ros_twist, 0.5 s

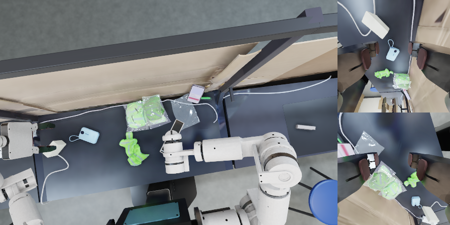R 360 -132 172, -3 -1 -100, -78 62 1, 101. L 466 493 184, -1 -21 -98, 99 -12 2, 102. Camera 398 -116 1446, 7 -2 -100, -17 -99 0

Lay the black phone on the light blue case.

right_twist: {linear: {x: 0.115, y: -0.146, z: -0.102}, angular: {x: -0.09, y: 0.03, z: -1.31}}
right_gripper: {position: 0.101}
left_twist: {linear: {x: 0.000, y: 0.000, z: 0.000}, angular: {x: 0.00, y: 0.00, z: 0.00}}
left_gripper: {position: 0.101}
